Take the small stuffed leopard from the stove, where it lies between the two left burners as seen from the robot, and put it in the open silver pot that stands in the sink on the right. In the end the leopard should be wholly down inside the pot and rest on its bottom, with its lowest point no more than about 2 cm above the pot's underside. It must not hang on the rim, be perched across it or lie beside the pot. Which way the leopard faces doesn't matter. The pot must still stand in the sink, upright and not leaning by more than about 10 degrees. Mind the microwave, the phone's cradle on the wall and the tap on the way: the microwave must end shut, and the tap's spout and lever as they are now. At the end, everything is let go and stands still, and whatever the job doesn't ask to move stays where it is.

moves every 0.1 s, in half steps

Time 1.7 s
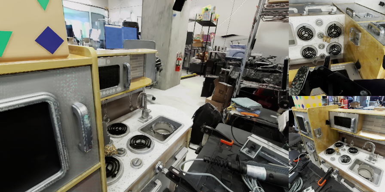C521 R510485340471596500438481424088e628410274

R498522514496508500500
R496542526490516500500
R493564542486526500500
R487578552482532500500
R485580552482532500500
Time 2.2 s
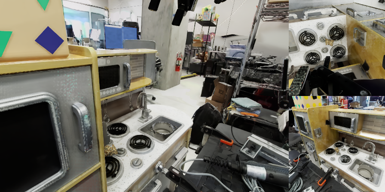C521 R510494345472596497431477432088e624408277

R483582552482534500495
R481582552482534500495
R481576548482534500500
R481576548482534500500
R479576550482534500500
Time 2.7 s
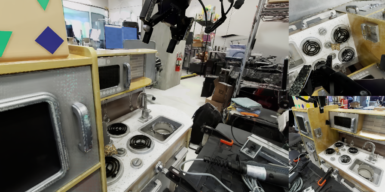C521 R508510353472596492419472449083e613407286

R477572550482534500500
R475574552482534500500
R471576554482536500500
R469572554482534500500
R467576554482534500494
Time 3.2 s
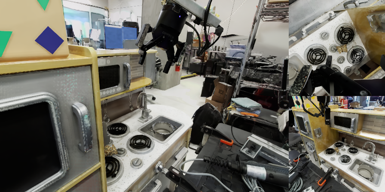C521 R506523359470595488411468468083e603407294

R465578555482534500494
R465576553482534500500
R463578553482534500500
R461580553482536500500
R461578551482534500500
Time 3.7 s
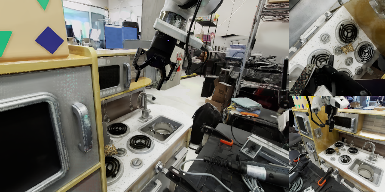C521 R502540366468593483406466492077e589412306

R461580551482534500500
R459582549482536500500
R457580547482534500500
R455582545482534500495
R451584545482536502495
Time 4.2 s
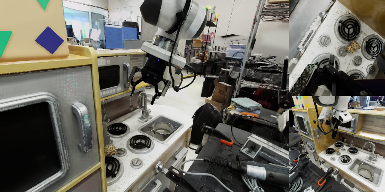C521 R498555372466592479406468514074e578420316

R451582541484534502500
R447584539484534502500
R445586537482536500500
R444580533482534500500
R440582531482536502500
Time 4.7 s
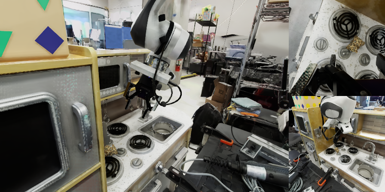C521 R492571376462590477411472535072e568430325

R438584529482536502500
R440580527484536502500
R436582525482536502495
R434580521482536502495
R436576519484534502500
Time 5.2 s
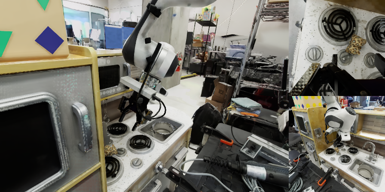C521 R484586377458587475419477554067e560442332

R448556519488526502500
R452546517490524502500
R454536515490522504500
R456530513492522504500
R460526511492518504500
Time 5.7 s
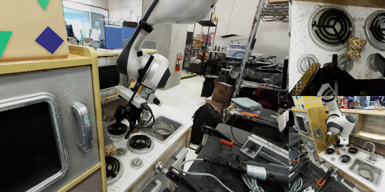C521 R478595377456586475426481564067e556451335

R466522510494516502500
R470518512494514502500
R470516512496514502500
R472516510496514502500
R472516508496514502500
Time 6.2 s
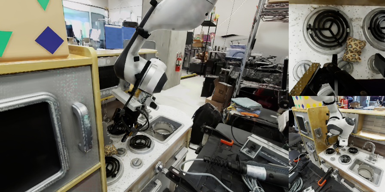C521 R475598377455585475430483569067e555455336

R474514508496512502500
R478508508496510502500
R480504510498508502500
R482500510498508504500
R484498508500506504500
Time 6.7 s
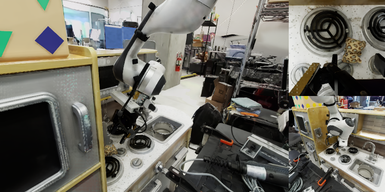C521 R474600377454585475431484571067e554457337

R486498508500506502500
R486498508
R488498508
R492500504
R496502502
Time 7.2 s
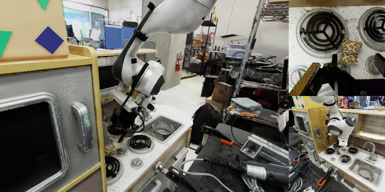C521 R472600378453585476433483572067e554458337

hold
hold
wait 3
R492516500
R482534502
R474548498
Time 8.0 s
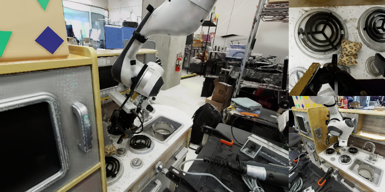C521 R471602378452585476433483573067e553460337

R470556496
R476548498
R476542496
R478534498
R480528498
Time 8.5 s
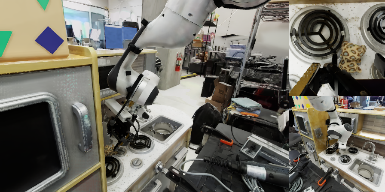C521 R467610377452585475433484573067e550467338

R484520498
R486518498
R488518498
R488518496
R492514498
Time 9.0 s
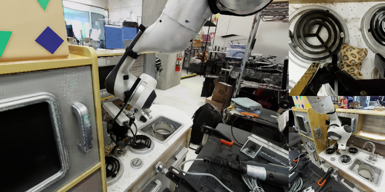C521 R465613377452584476434484573067e549471338

R492514498
R492514498
R492512498
R494508498
R496506500500498500460
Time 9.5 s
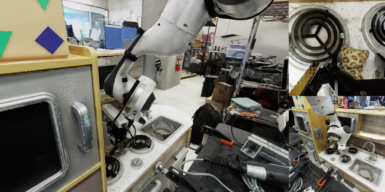C521 R464614376452584476434484573065e549473338

R498504500500498500460
R498502500500498500460
R500502500500498500460
R500502498500498500460
R502502498500498500462
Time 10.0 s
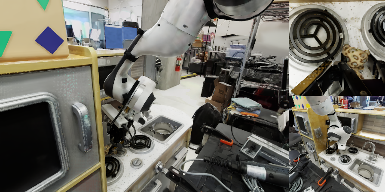C521 R464615376452584476434483573039e549473338

R502502498500498500462
R500500498500498500462
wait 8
R498486498
R496470498
R492446496
R492422494
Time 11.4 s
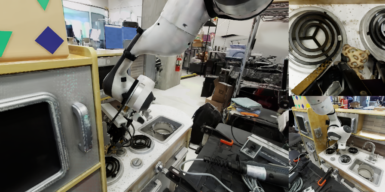C521 R462613376452584476433482572039e549472337

R516412504
R546412513498504496490
R578426527498504492490
R599440535498504490490
R607450536496504490490
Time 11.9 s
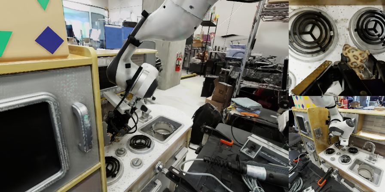C521 R467602383452585478433481572039e551463337

R609458538496502490490
R605464538496502490490
R601466541498500492490
R597468541498500492490
R595470543500500490490
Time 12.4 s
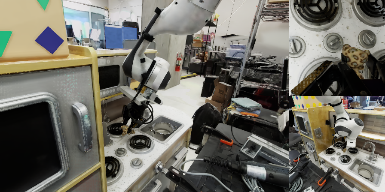C521 R483599394457587478432484572039e557459341

R593472543500500490490
R591474545500500490490
R591478545500500490490
R589480547500502488490
R587482549500502488490
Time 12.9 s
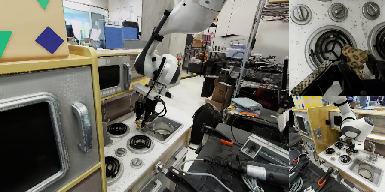C521 R499599406463591480430487571039e560457343

R583484551500502488490
R579486555500502488490
R575490559500504488490
R571496563500504488490
R569504567500504488490
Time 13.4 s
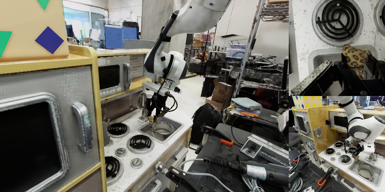C521 R514598416471594481429492570039e563458346

R567514569500504486490
R567524571502504486490
R561528567502504486490
R543522551502504490490
R533524544500504490490
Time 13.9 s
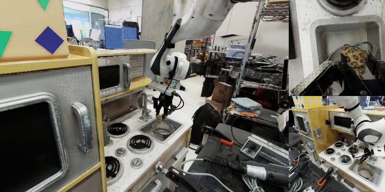C521 R526602427479596484428496569039e565463349

R525524538500504492490
R522524534500504492490
R520524532500504494490
R518520528500504494490
R516514524500504494490
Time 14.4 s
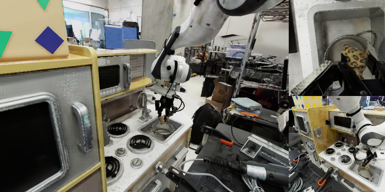C521 R529607431483597485428498569039e564469351

R514510522500504496490
R512508522
R512508520500504496490
R514508520498504496490
R510504516498506496490
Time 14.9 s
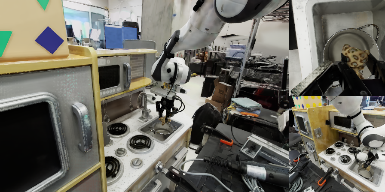C521 R531609434485598485427499569039e564472352

R506500514
R504498510
R504496508
R504494508
R506494506
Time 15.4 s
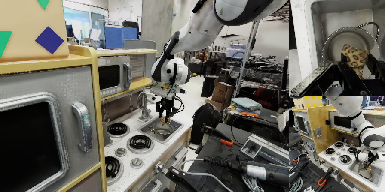C521 R531610434486598485428500569039e564473352

R504496506
R504498504
hold
hold
hold
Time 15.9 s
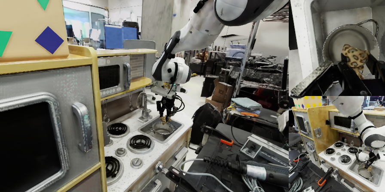C521 R532609435486598485429501571039e565474353

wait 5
R496524498
R494548496
R494570498
R496578502
R498574508
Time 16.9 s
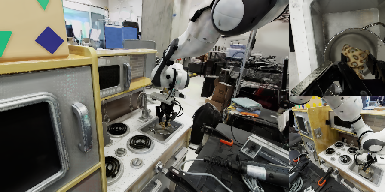C521 R532616433487598483429503570039e565479353

R496552514
R496540518506502502490
R494532518506502504490
R494528516506502504490
R496528514506502504490
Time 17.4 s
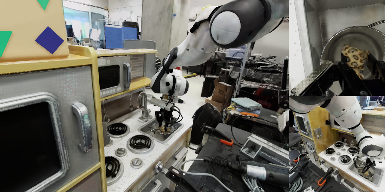C521 R532625433487598483429503570039e565486355

R496526514
R496526514
R496524514
R496524514
R496518512
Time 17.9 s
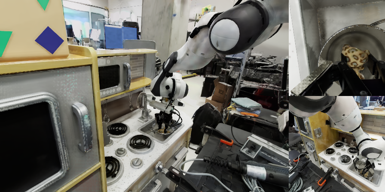C521 R532629433486598483428502570039e566490355

R496512512
R496508512
R496504512
R496504512
R498504508
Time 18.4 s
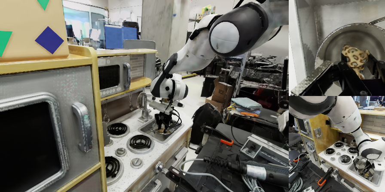C521 R531630434486598484429501570039e566491355

R500502506
R500502502
hold
hold
hold
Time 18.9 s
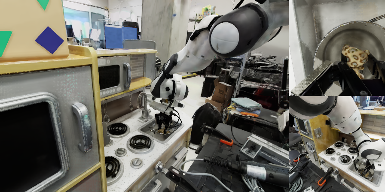C521 R531630435486598485429500570039e566491355

R498500500500500500514
R500500500500500500512
R500480500500500500512
R500460500500500500505
R502422500
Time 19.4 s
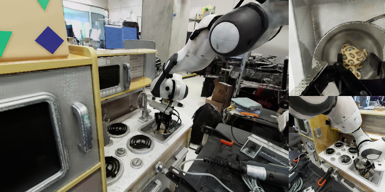C521 R531630435485598486429500571051e566491355

R504384496
R510350486
R518326472496498496500
R521364460492498496538
R533364444492498494538
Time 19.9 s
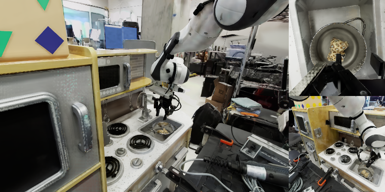C521 R529607440483598489430495572060e566474353

R545364435492496494534
R561362425492496492524
R569358415492494494515
R559392421492494494505
R547430429492494494500
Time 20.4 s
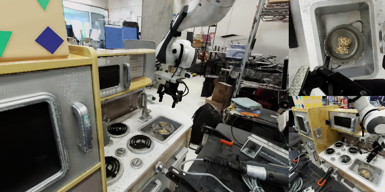C521 R534586436483598489431496572088e567456348

R535464439492494494500
R529484450492494494500
R525492458494492494500
R521490464494492494500
R518486470496494494500
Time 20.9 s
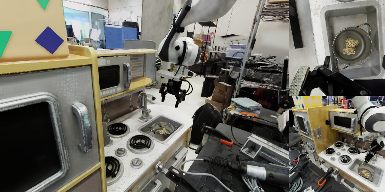C521 R537585431484598487430499571088e568451346

R512486478
R506488488
R504494494
hold
R502504504
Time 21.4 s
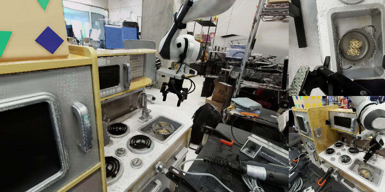C521 R538582429486598485429500570088e568448344

R500506504
R498506506
R498506506
R498506506
R498506506
R498506506
R498506506
R498504506
R498504506
R496502506
R496502506
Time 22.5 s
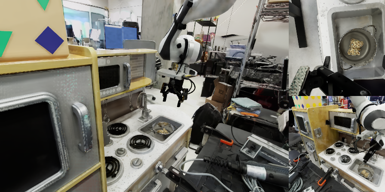C521 R538583429486598485429500570088e568448344

R496502506
R498500504
hold
hold
hold
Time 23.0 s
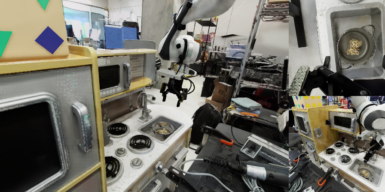C521 R538583429486598486429500570088e568449344

hold
hold
hold
hold
hold
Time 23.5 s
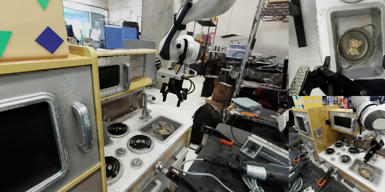C521 R538583429486598486429500570088e568449344

hold
hold
hold
hold
hold
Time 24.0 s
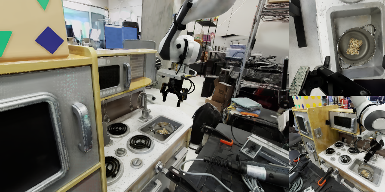C521 R538583429486598486429500570088e568449344

done
